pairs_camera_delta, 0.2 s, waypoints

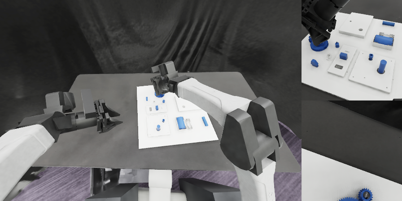R 56 -57 641, -28 -15 95, 90 -38 21, 46. L -138 79 452, 82 -12 56, 45 74 -50, 35. Camera 547, -4 -54 -84

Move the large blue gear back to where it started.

R: position x=+0 y=+4 z=+6 rotation rx=-0.5 ry=+0.1 rz=+0.0 grip=+1 | L: position x=+0 y=+0 z=+0 grip=+1
